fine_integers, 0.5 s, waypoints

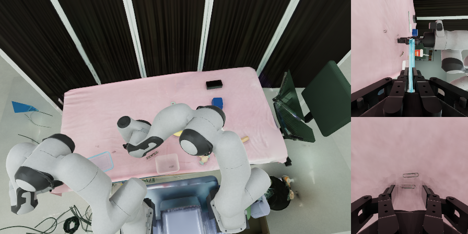R 373 235 25, 0 0 -100, 39 -92 0, 44. L 235 513 113, 30 -94 -16, 5 -15 99, 7. Camera -114 18 1243, 48 -3 -88, -11 -99 -2
37340,23452,2482,30761,6303,-55,4381,23501,51280,11347,17190,2693,2232,659

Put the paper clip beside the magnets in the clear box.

37331,23587,1762,30798,6041,-7,4372,23477,51277,11346,17193,2692,2229,0
